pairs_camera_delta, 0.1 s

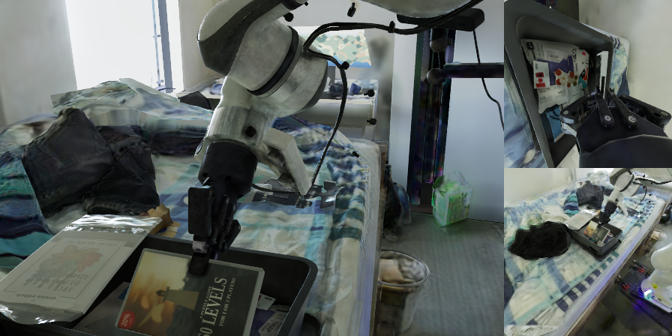R -65 124 610, -22 88 -43, -29 -48 -83, 11. Camera 521, 0 -93 -36

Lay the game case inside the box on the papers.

position x=-3 y=+28 z=+7 rotation rx=+1.5 ry=+0.8 rz=+0.5 grip=-11
